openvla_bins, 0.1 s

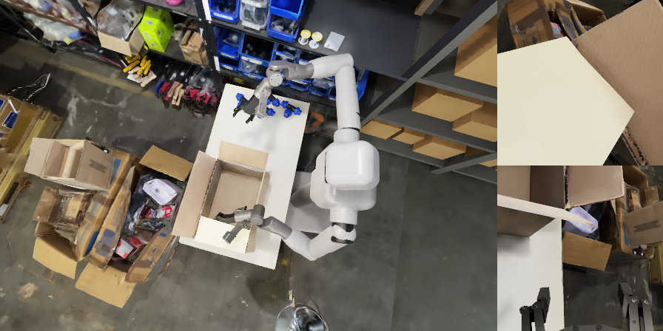R -37 -233 1215, -59 62 52, -79 -32 -52, 72. L -175 283 1264, -87 22 45, -45 -71 -54, 0. Camera 1588, 0 -23 -97

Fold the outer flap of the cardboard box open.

128 128 128 128 128 128 255 127 131 123 128 128 128 0
